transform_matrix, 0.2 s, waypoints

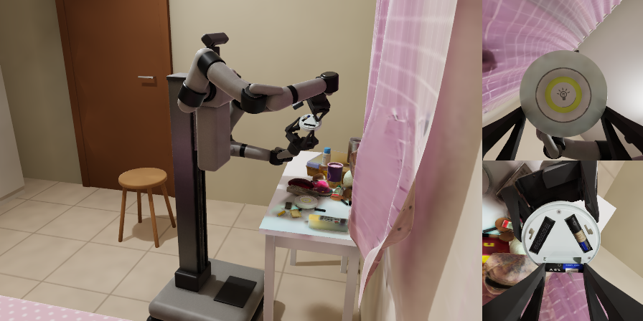R 440 101 346, -13 48 -87, -51 72 48, 44. L 402 87 303, 39 -17 91, -72 56 41, 87. Base. Camera 730 -1480 728, -34 88 -34, 93 36 0
right matrix: -0.852 -0.507 -0.132 0.440 -0.502 0.718 0.481 0.101 -0.149 0.476 -0.867 0.346; gripper: 0.044
left matrix: 0.574 -0.722 0.386 0.402 0.814 0.556 -0.168 0.087 -0.093 0.411 0.907 0.303; gripper: 0.087
base: 0.000 0.000 0.000

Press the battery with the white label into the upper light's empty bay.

right matrix: -0.852 -0.507 -0.132 0.440 -0.502 0.718 0.481 0.101 -0.149 0.476 -0.867 0.345; gripper: 0.038
left matrix: 0.574 -0.722 0.387 0.402 0.814 0.556 -0.169 0.087 -0.093 0.412 0.906 0.303; gripper: 0.070
